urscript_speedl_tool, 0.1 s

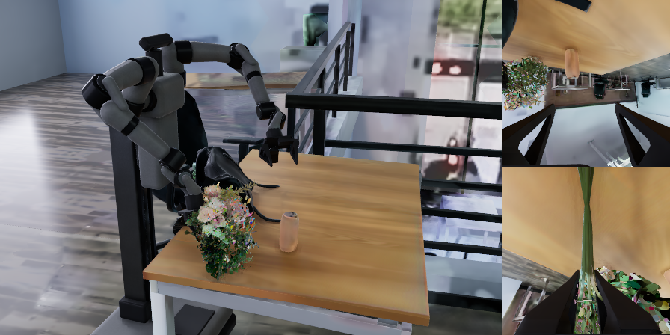R -150 747 1431, 18 95 -27, 84 -1 54, 21. L 112 603 1704, 24 56 -79, 96 -1 28, 89. Camera 817, 0 34 94, 100 0 0

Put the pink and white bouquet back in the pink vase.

speedl(in_tool([-0.098, 0.085, -0.108, -0.26, -0.46, -0.33]), a=5) # right
rq_move(255) # right
speedl(in_tool([0.000, 0.000, 0.000, 0.00, 0.00, 0.00]), a=5) # left
rq_move(0) # left
